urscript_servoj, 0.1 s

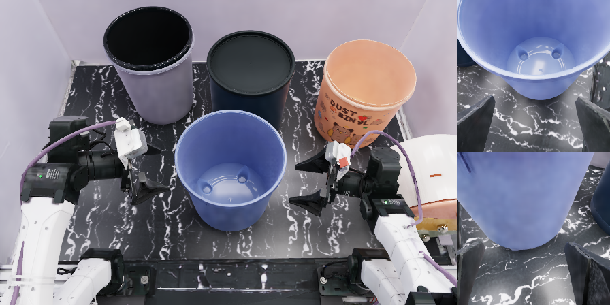R joints -1 48 19 3 -75 -22, 198 -148 177, 26 96 -12, 96 -26 -2, 86. L joints -3 50 59 -56 62 44, 178 164 284, 29 -90 -33, -96 -29 -5, 88. Camera -182 14 958, 51 0 -86, 1 -100 0
servoj([-0.0129, 0.8399, 0.3378, 0.0602, -1.3010, -0.3889]) # right
rq_move(5) # right
servoj([-0.0456, 0.8707, 1.0379, -0.9726, 1.0887, 0.7751]) # left
rq_move(1) # left

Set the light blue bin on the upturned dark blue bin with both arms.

servoj([-0.0024, 0.8671, 0.3408, 0.0097, -1.3388, -0.4649]) # right
rq_move(6) # right
servoj([0.0118, 0.8663, 0.8489, -0.8912, 1.2473, 0.8816]) # left
rq_move(0) # left
